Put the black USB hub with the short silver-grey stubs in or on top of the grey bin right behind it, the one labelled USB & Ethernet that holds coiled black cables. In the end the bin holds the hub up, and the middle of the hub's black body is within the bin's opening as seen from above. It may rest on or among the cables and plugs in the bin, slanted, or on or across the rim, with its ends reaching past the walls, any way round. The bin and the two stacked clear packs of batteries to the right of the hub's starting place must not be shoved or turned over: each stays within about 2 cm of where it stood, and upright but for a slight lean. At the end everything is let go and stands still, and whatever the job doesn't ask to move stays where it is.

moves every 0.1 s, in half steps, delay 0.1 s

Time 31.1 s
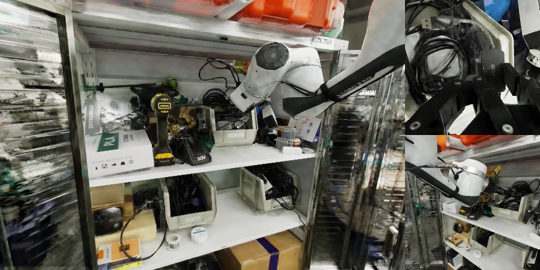C512 R545516451507539592599505490029e599467297

R476496577506478499490
R476498581504482498490
R471496586504484498490
R467494586502486499490
R468498592501488502490
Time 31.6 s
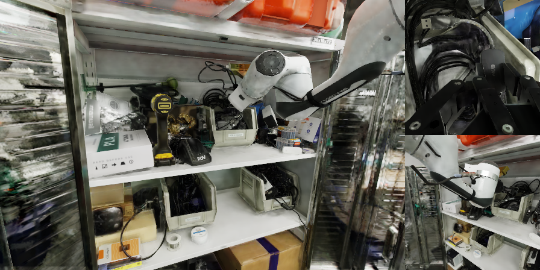C512 R541515464499536593600504499029e596475308

R467502595501490502490
R474502573501492502490
R480512559502492504490
R486522547500494504490
R492530533500494504490
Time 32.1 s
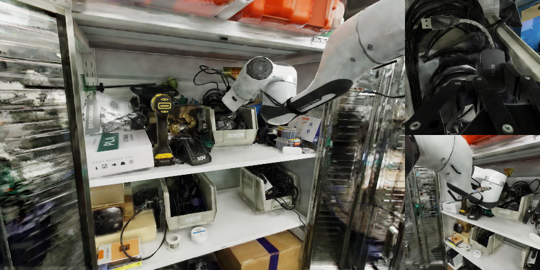C512 R536517476498536593600503501029e593484319

R496534522499494503490
R497532513499494503490
R502522508500494504490
R504518504500496504490
R506516504500496504490
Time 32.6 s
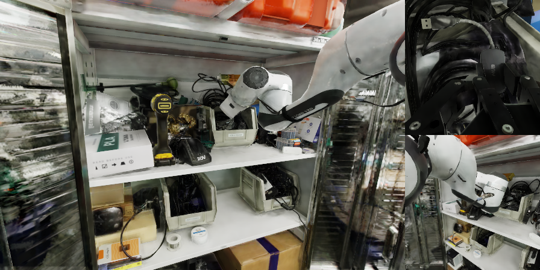C512 R535523479497536593600502502029e592488322

R505518502
R504520500500496504490
R504518500500498504490
R504516498
R503512496
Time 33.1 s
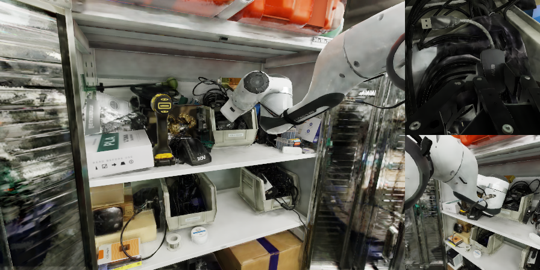C512 R535526480497536593600502503029e592489323

R503508496500498504516
R503506496500496504516
R503506496500496504516
R503506496498496505511
R503506496
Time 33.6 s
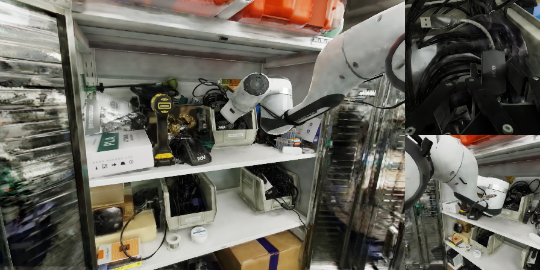C512 R535527480496535593600502503044e591489323

R503506496
R504504498
R504504498
R504504498
R504502498
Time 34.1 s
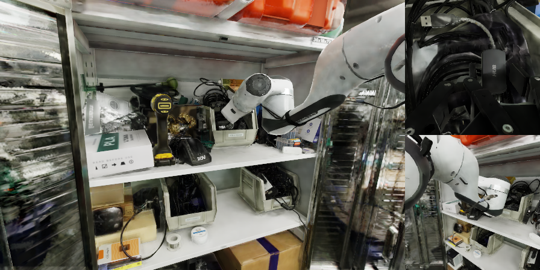C512 R535527479495535593600504504045e592490323

R504502498
hold
hold
hold
hold
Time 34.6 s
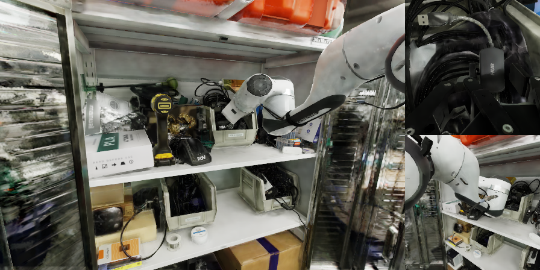C512 R536528480494536593600505504045e592490323

hold
hold
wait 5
R503488483
R503480470
R504468445502502499507
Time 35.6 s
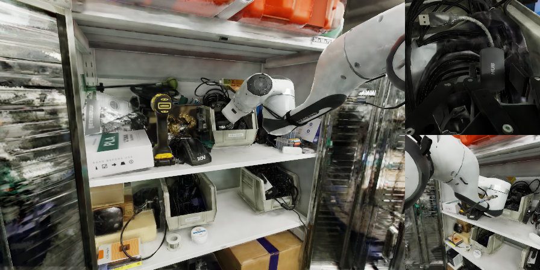C512 R535527479494536593600505504045e592488322

R505458424502502499507
R505464433502502499506
R511466423500504500515
R515468419500504500515
R517472418500506500513
